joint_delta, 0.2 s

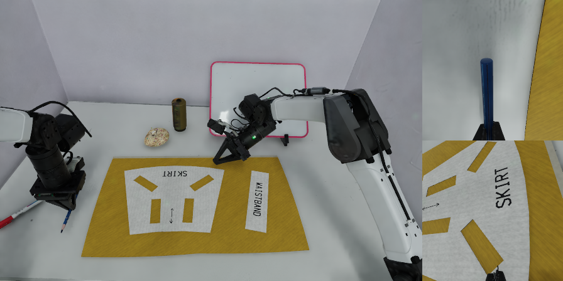R joints 26 142 112 -48 -54 -45, 394 -56 55, -25 78 -57, 91 -1 -41, 0. L joints -16 92 54 -53 2 -16, 245 327 49, -3 -3 -100, 0 -100 3, 6. Camera -178 16 620, 76 -6 -65, -5 -100 4

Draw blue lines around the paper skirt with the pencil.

R501531506506499503500 L426463534535513466494
